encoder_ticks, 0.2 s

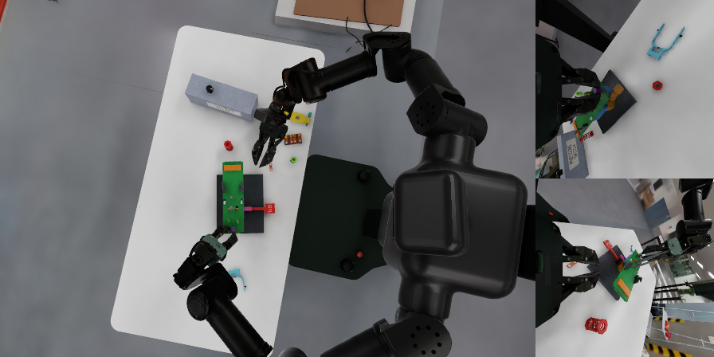R joints -23 -54 42 -97 -46 21 43, 428 -108 76, 19 86 -48, 88 -36 -30, 15. L joints -79 43 -90 -75 -161 4 77, 467 144 119, -25 -42 -87, 87 -50 -1, 14. Camera 368 57 1193, 2 -11 -99, -98 -22 1
1789,1433,2522,945,1524,2287,2539,15,1154,2538,1022,1195,222,2094,2920,14

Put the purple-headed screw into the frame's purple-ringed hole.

1789,1433,2522,945,1524,2287,2539,15,1154,2539,1022,1193,221,2093,2920,0
